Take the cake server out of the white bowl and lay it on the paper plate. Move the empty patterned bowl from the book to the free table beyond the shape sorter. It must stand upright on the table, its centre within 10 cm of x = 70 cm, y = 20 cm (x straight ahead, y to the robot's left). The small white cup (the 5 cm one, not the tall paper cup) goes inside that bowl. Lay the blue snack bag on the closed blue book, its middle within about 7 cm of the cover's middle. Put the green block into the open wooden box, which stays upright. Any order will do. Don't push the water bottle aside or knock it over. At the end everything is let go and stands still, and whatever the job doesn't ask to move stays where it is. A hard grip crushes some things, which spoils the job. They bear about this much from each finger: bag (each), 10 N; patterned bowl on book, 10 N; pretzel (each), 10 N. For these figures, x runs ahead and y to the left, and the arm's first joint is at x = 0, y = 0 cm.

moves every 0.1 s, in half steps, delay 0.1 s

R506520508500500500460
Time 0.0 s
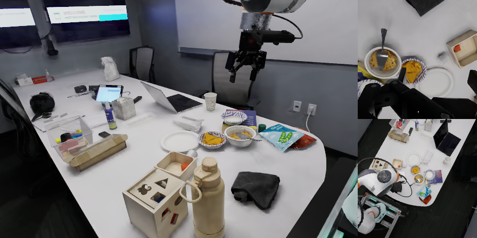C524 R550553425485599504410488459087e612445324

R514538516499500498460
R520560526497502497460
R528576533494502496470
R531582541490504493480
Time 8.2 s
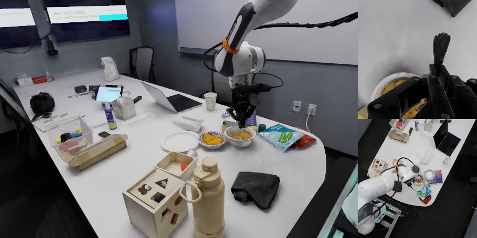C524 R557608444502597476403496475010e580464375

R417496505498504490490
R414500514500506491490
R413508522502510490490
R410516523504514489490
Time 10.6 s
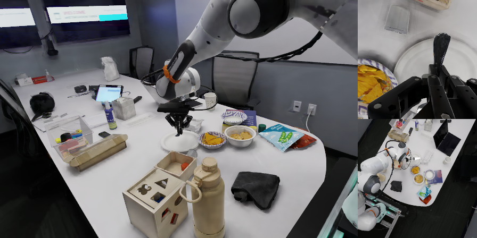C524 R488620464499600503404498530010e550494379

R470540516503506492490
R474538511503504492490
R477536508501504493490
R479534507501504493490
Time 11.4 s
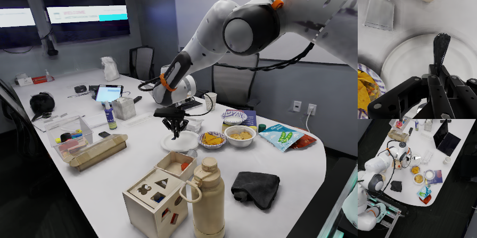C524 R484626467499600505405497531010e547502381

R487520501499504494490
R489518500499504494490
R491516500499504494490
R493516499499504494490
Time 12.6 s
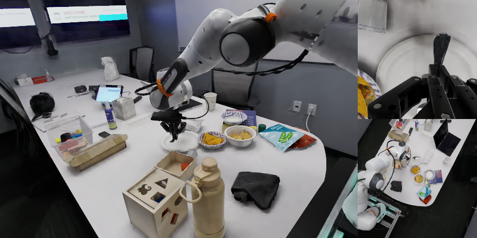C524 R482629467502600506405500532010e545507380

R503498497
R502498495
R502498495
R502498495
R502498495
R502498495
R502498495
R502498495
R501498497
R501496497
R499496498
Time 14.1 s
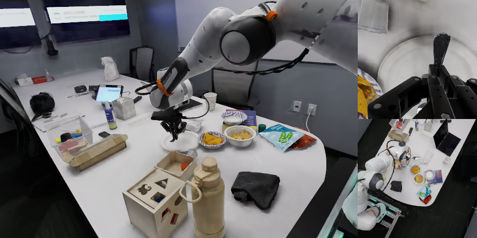C524 R482628467502600505405500532010e545506380

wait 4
R498514501
R496528502
R497542503
R498550505
R495554509
R492550512
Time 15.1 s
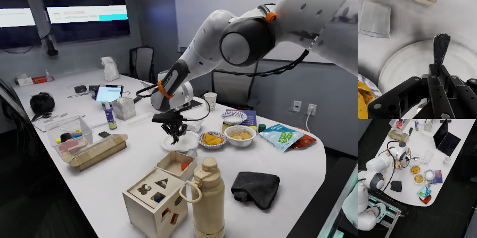C524 R483632465502600503405501532010e545508381

R490540516
R486534517
R485530520
R485530520
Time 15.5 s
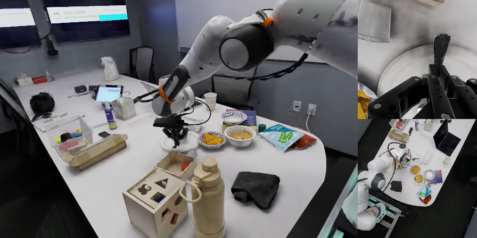C524 R484636464503600503405502532010e545510381

R486532517
R486530517
R486526517
R486520517
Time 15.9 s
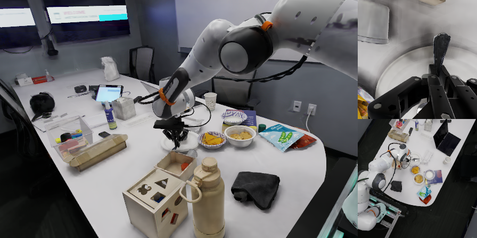C524 R484639465503600503405502532010e545512381

R486516517
R486516517
R486514517
R487514515
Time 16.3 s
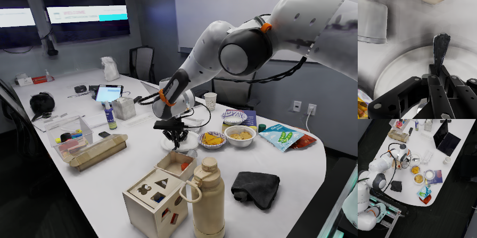C524 R483639465503600504405501532010e545513382

R490510511
R493504508
R495500504
hold
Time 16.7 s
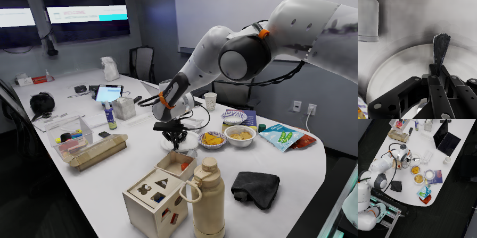C524 R482641467502600505405500532010e545516382

R502496499
R504496498
R505498498
R505498498
R505498496
R505498496
R505498496
R505498496
R505498496
R505498496
R505498496
R503498497
R503496497
R501496497
R501496497
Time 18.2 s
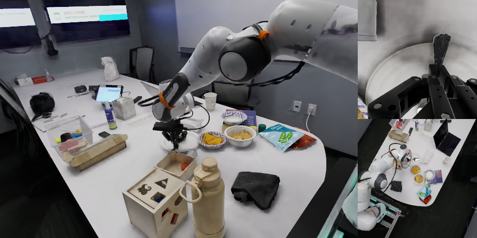C524 R482641467501600505405500532010e545517382

R501496497
R501496497
hold
hold
hold
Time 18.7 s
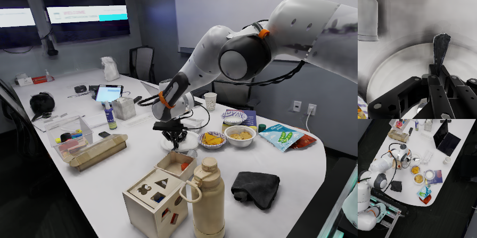C524 R482641467502600505405500532010e545516382

hold
hold
hold
R498500501500500500525
R498500501500500500525
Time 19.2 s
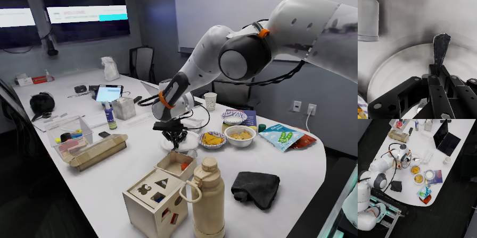C524 R482641467502600505405500532010e545516382

R498500501500500500524
R498500501500500500522
R498502501500500500512
hold
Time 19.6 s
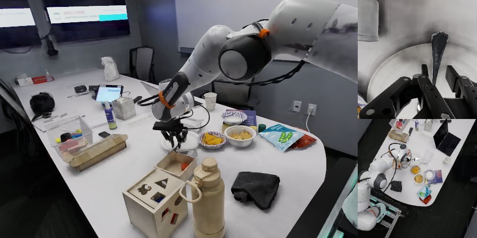C524 R482641467502600505405500532034e545516382

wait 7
R501476502
R503452501
R523434512
R545424522
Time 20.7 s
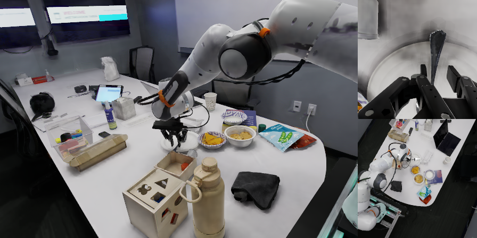C524 R482637468501600506405499532035e545514382

R569436526497496493500
R583452528495490489500
R589466532495482480500
R589476537497474473500
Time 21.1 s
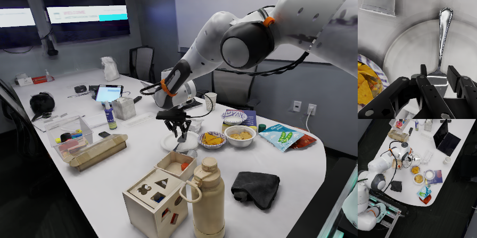C524 R489629473505600505406503533035e547509382

R585480538496468467489
R578480542496464462489
R572482549496462462492
R571488556497462460500
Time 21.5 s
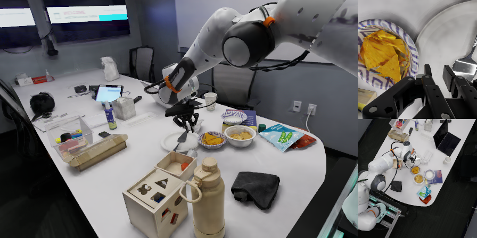C524 R503625477522597505404521521024e548508384

R570494558497462460500
R569496561499460459500
R568498564499460459500
R568496564499460459500
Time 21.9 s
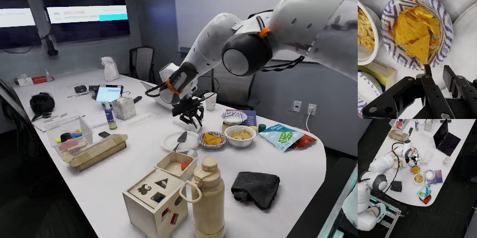C524 R515622483541591508409540506024e548513385

R567494562496460458500
R567492562496460458500
R567492562496460458500
R568494559496460458500
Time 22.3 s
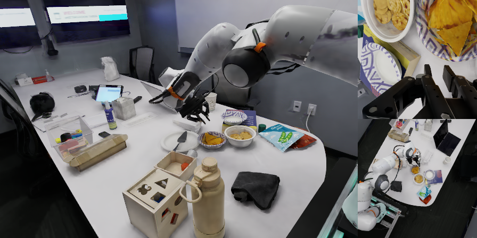C524 R528619492559579516421560490024e548520386

R547498545498470470500
R541502538496476476500
R538502536495478480500
R538502536496480482500
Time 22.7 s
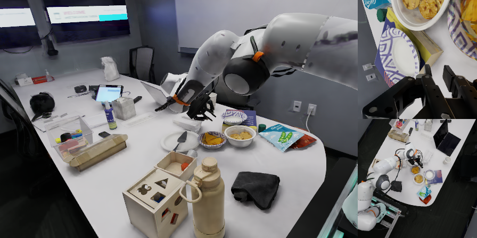C524 R535618496566572521430570483024e548524387

R529504531496482486500
R525512526496486491500
R521518523496488495500
R520520524497488497500
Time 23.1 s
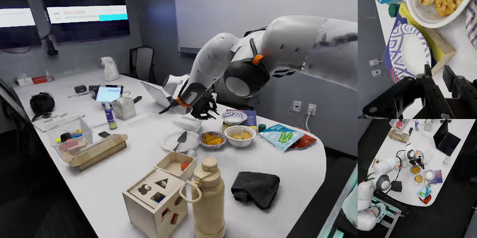C524 R540617499570567524436574480024e549525387

R520522524497488499500
R520522526497488499500
R521522523496488500500
R521522521496490500500
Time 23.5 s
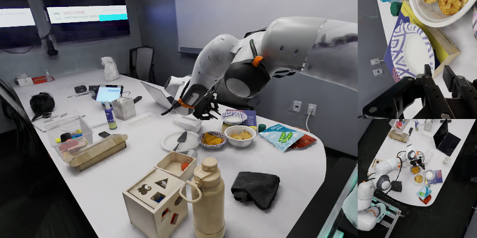C524 R542618500570567524436574480024e549525388

R517520519496490500500
R510518517496490500500
R507516516496488500500
R505516515496488500500
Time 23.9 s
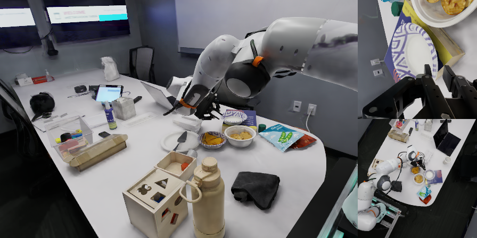C524 R544619501571567524436575480024e550526388

R505516515496490500500
R504516514496490500500
R503514512497492499500
R501510508
